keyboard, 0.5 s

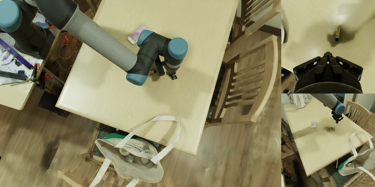R 140 1046 352, 0 100 0, -29 0 96, 1. Camera 1119, 0 97 23, 100 0 0

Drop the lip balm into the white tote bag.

> a22 f2 w6 e1 z41
